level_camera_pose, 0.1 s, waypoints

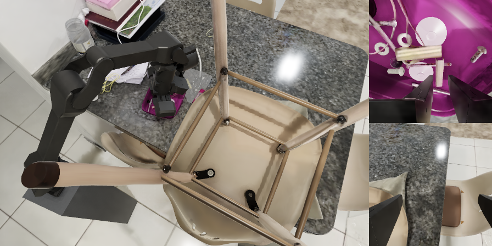R 473 371 167, 26 65 71, 94 0 -34, 86. L -95 622 397, -24 97 -7, 25 -1 -97, 17. Camera 648, 0 89 46, 100 0 0
R618593292526565571594500466086 L476655349476597493525499403017

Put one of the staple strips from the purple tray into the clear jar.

L476658349476597493525499403017
